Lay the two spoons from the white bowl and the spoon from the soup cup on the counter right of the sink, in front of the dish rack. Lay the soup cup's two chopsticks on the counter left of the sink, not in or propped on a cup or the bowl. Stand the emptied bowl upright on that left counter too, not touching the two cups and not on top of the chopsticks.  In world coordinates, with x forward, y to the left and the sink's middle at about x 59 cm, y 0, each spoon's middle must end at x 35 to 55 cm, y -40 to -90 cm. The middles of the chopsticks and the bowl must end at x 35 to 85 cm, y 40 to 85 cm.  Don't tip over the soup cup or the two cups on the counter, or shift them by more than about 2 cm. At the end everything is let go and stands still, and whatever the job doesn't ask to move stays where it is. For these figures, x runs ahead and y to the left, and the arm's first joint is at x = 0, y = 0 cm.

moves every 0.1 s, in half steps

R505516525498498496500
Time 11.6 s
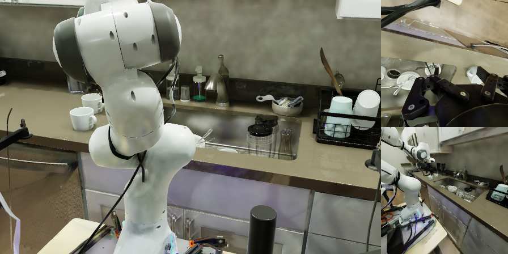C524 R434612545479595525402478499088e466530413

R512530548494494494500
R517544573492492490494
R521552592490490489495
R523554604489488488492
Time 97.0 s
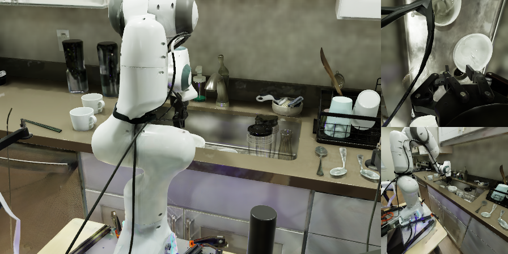C524 R486656595502598517522483596045e474528486

R487542527498512496500
R496542521498508496500
R500544519498506496500
R502542516498506496500
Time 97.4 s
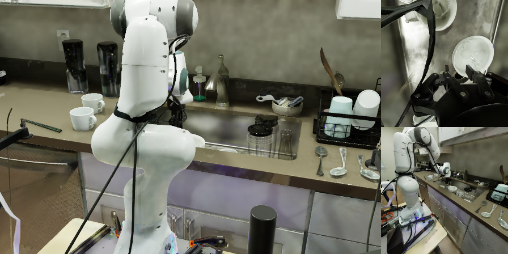C524 R483661598503598517527483595045e474530491

R503538514498504496500
R501534513
R502530511498502496500
R502530511
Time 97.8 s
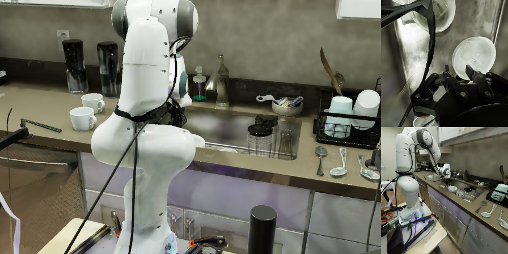C524 R482664599503598517529483594045e474532494

R502528511498502496500
R505524508
R506520506
R507516504
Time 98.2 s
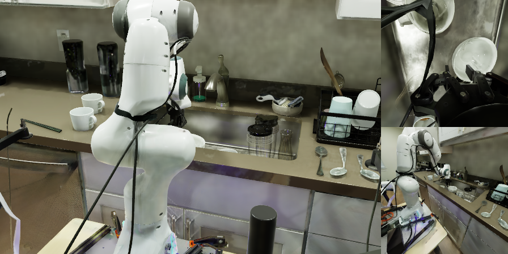C524 R482666600503598517530483594045e474533495

R508512503497500493500
R506512502497500493500
R506512502
R504512501
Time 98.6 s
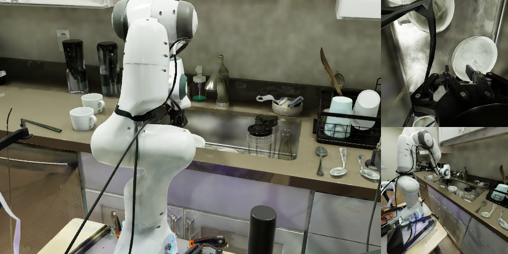C524 R483667601505598517530483594045e474533496

R504508501
R504504501
hold
hold
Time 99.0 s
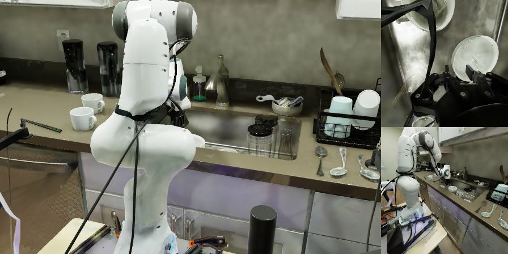C524 R483668601505598516530483594045e474534497

hold
R498498496
R498498496
R498498496
R498498496
R501498496
R501498496
R504524501
R508550505
R511570509
R511576517
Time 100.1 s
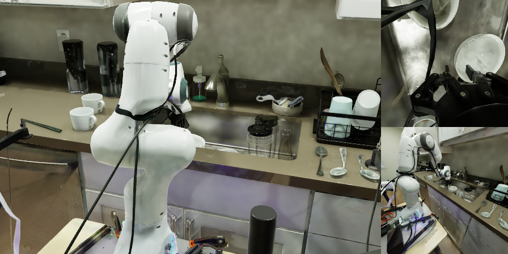C524 R484673600506599514530485594045e474536500

R510572525
R505550525
R504540527506498502500
R502532525506498502500
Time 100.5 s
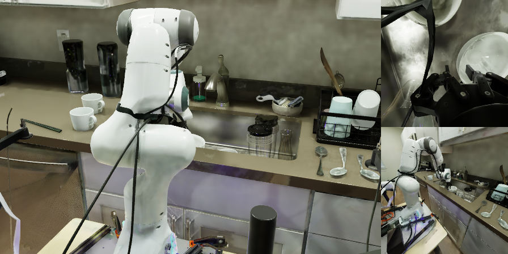C524 R485680601505599513530486594045e475540505

R502528523506498502500
R503528521506498502500
R502526518507498500500
R502524518507498500500
